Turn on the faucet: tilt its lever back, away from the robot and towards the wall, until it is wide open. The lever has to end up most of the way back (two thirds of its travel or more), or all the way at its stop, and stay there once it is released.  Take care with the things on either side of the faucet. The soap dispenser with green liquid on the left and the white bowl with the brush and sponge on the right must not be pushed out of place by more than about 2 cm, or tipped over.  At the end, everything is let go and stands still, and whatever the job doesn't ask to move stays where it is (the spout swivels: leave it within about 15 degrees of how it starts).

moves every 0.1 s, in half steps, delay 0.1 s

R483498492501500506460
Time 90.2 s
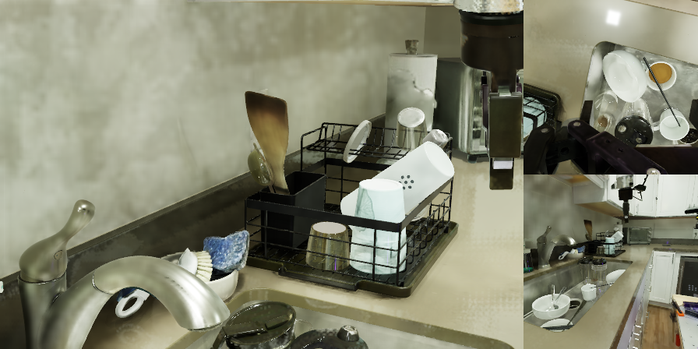C514 R559542409513597521475524406088e634476308

R463496483502500512460
R438492470503502522460
R425492463504502528460
R410492461504502532460
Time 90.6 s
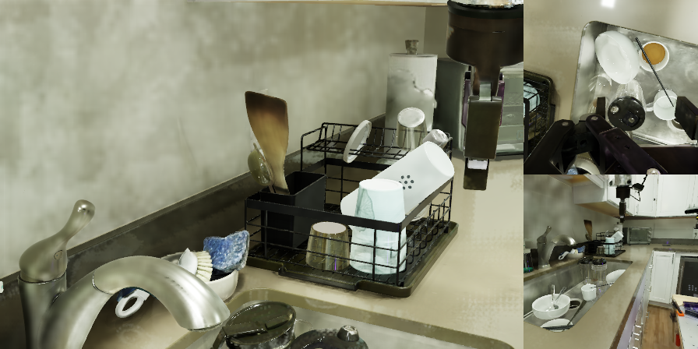C514 R548540405500597523471522407058e635476307

R406494460504502534460
R400492463506502533460
R403492466506502533461
R401494469504502534470
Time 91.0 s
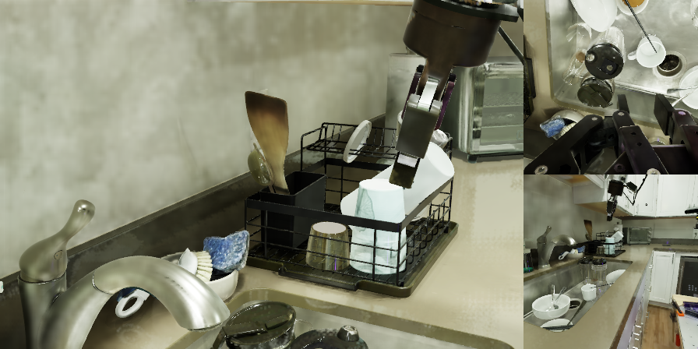C514 R527538397477593527464518408022e637476306

R399494471504502534479
R396494477504502534488
R394496479504504534500
R395498485505504536500
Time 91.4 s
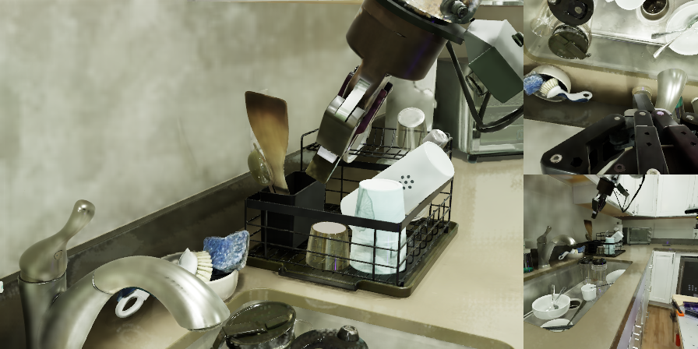C514 R506537392455584531459511410001e633476307

R395498487505502536500
R400498493504500532500
R407498500504502530500
R422498504503502524500
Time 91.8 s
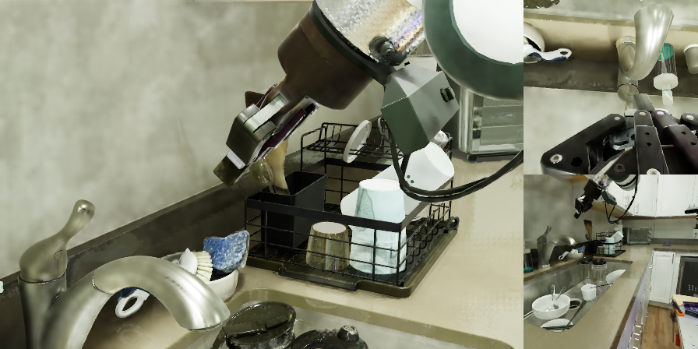C514 R485536390437570534456504410001e625475311

R434500505503502520500
R454498506502502514500
R466496504502500512500
R486498502
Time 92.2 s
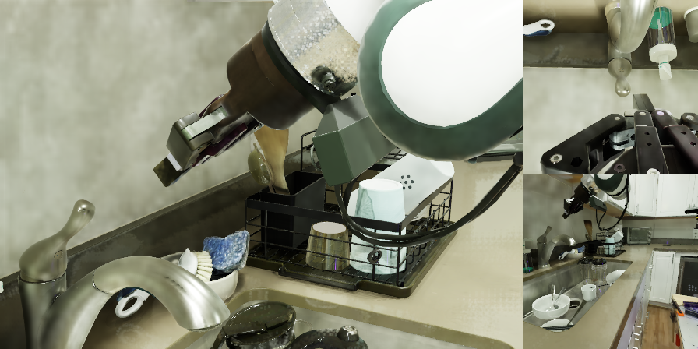C514 R475537391430562536454500411001e617476315

R496498501
hold
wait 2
R491510507
R482520514
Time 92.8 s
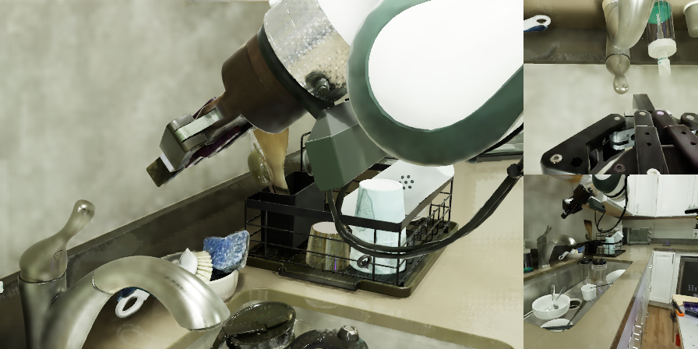C514 R474537391430562535455500411001e614476316

R467536526
R462544531
R460548531
R457546530
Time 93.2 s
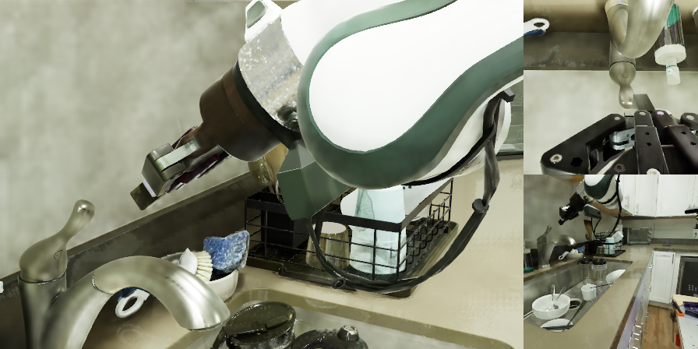C514 R468546397430562535455500411001e605479319

R457540526
R459534524
R461522523
R460514521
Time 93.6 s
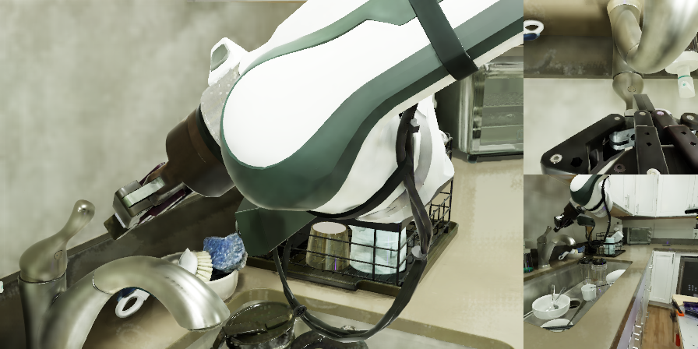C514 R460554402430562535455500411001e595483323

R462498519
R466488517
R470478516
R470476516
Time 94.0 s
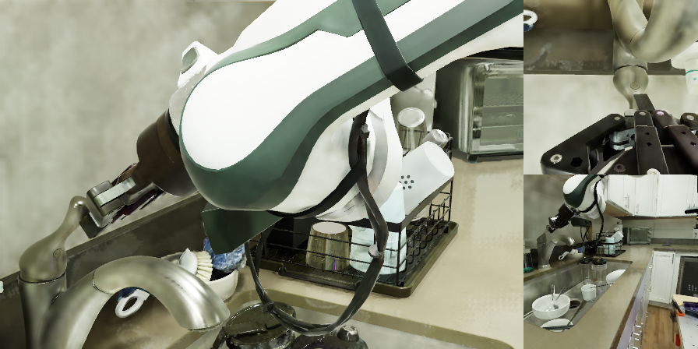C514 R453552405430562535455499411001e589486325

R470480516
R470484516
R474488514
R476492513
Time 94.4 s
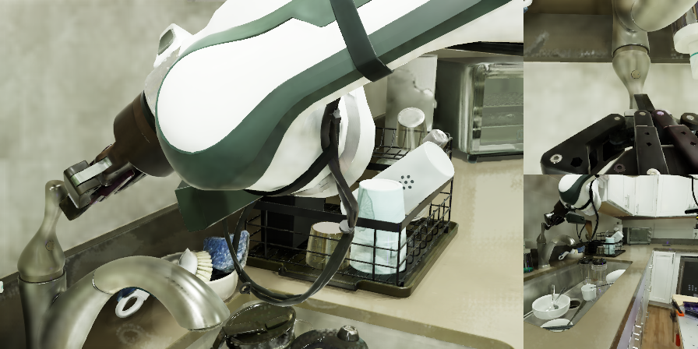C514 R448549407429562535455499411001e586487326

R483494510
R487496508
R493498505
R496498503
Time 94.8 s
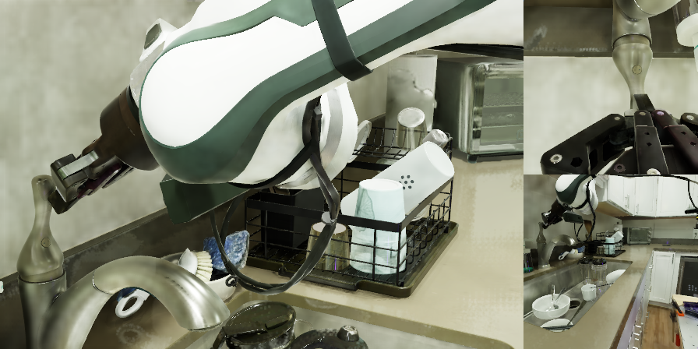C514 R446548408429562535455499411001e584489327

R496498503
R496498503
R496498503
hold
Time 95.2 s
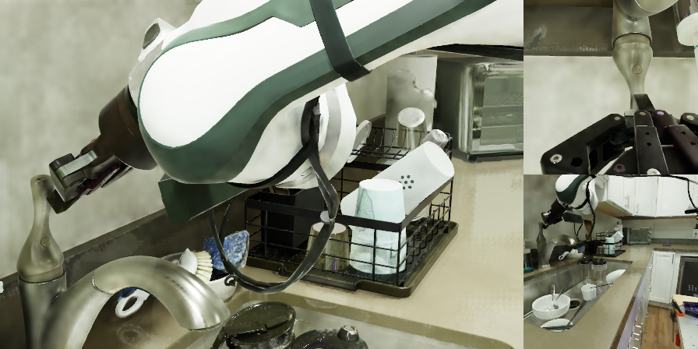C514 R445548408430562535455499411001e584489327

hold
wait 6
R513496494502500500540
R528492486502500500540
R553484471500500500540
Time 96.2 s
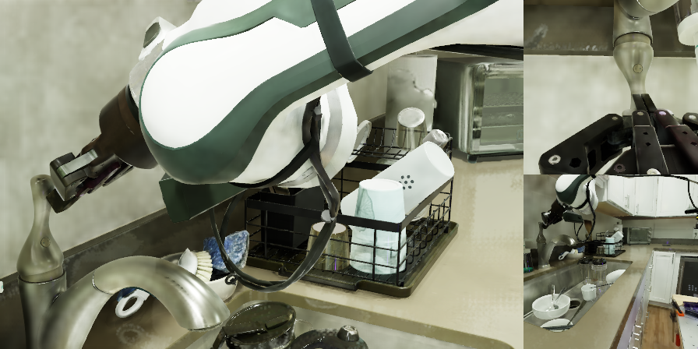C514 R447547408430561536455500411013e587487326

R566482463498500500540
R568478463500500500540
R564476463500500498540
R554476469500500498540
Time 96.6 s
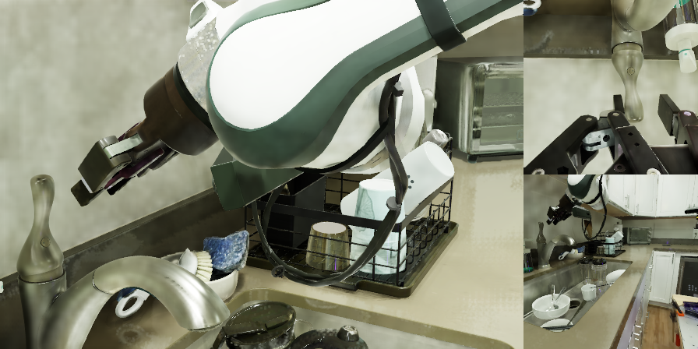C514 R459542401429561536455500411047e598481322

R549478473500500498540
R534488481500500500533
R522494485500500500525
R511498491500500500516
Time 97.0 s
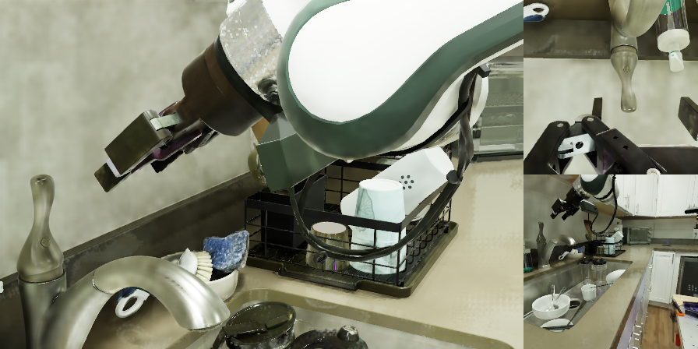C514 R466538397429561536455500411081e606478319

R507500495500500500508
R504502497
R504502497
R504502497
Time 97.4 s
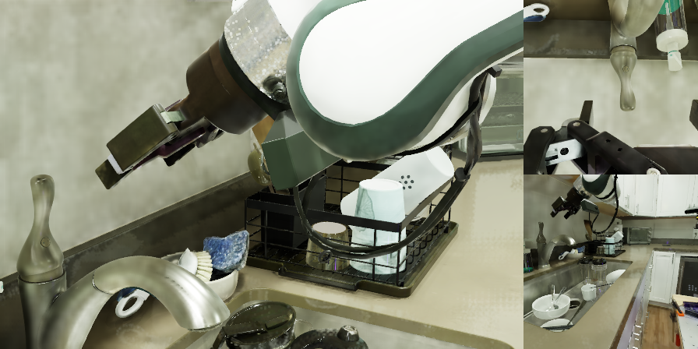C514 R467538397430561536455500411089e608478319

R504502497
hold
hold
hold
hold
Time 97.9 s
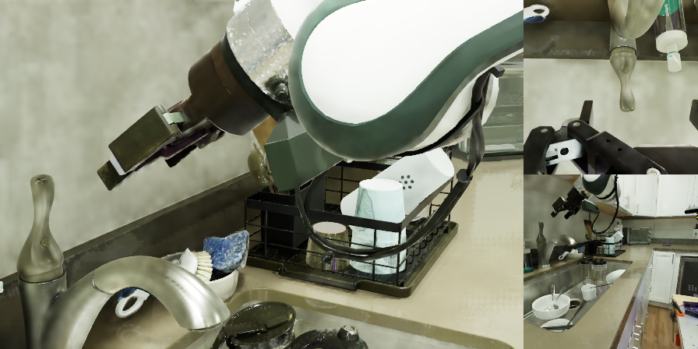C514 R467538397429561536455500411089e608478319

hold
hold
hold
hold
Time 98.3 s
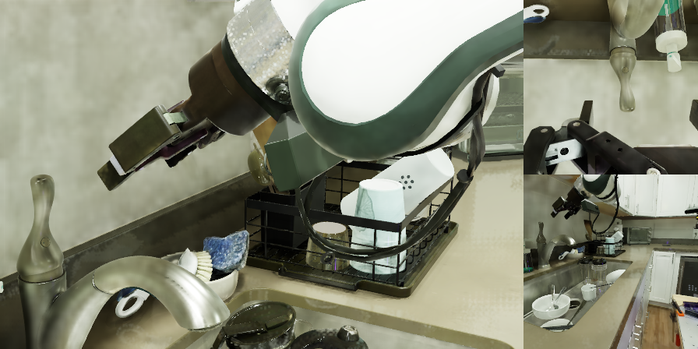C514 R467538397429561536455500411089e608478319

hold
hold
hold
hold
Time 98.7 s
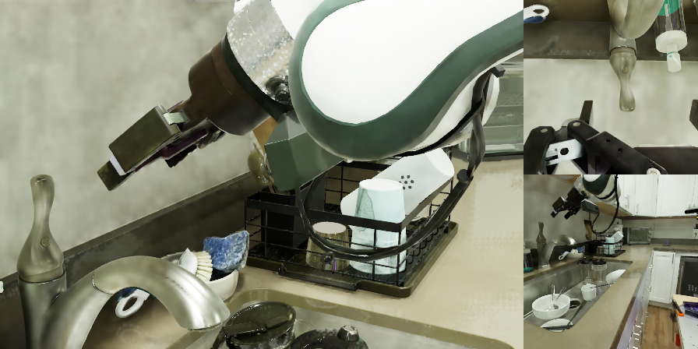C514 R467538397429561536455500411089e608478319

hold
hold
hold
hold
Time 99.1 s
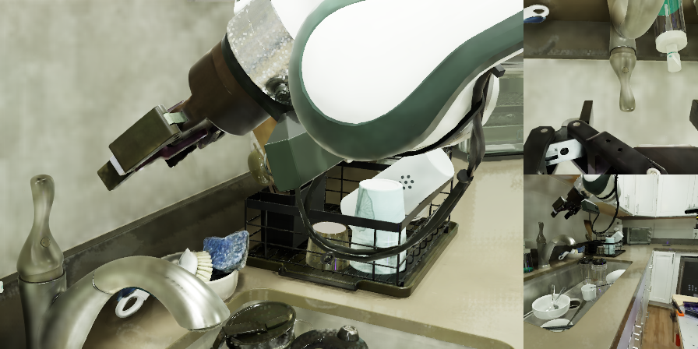C514 R467538397429561536455500411089e608478319

done
